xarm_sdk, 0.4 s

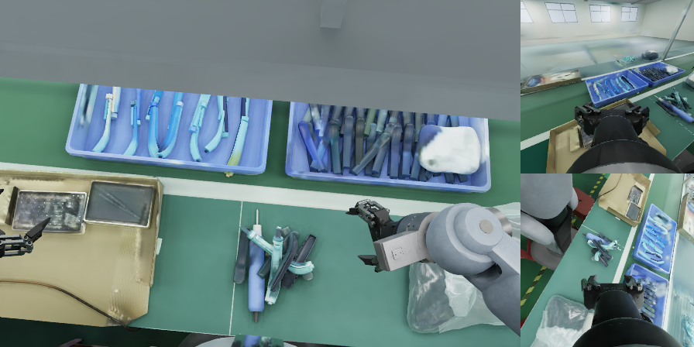R 322 -160 201, 17 35 -92, 88 37 30, 82. L 307 442 251, 75 -31 -58, -40 -91 -3, 103. Camera 115 -4 1154, 31 3 -95, 10 -99 0
right.set_servo_cartesian([321.8, -160.2, 200.9, 161.9, -14.3, 117.3])
right.set_gripper_position(674)
left.set_servo_cartesian([306.5, 442.0, 251.3, -177.0, -54.6, -26.3])
left.set_gripper_position(850)

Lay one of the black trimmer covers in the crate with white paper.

right.set_servo_cartesian([276.6, -82.0, 175.1, 166.6, -8.3, 146.3])
right.set_gripper_position(389)
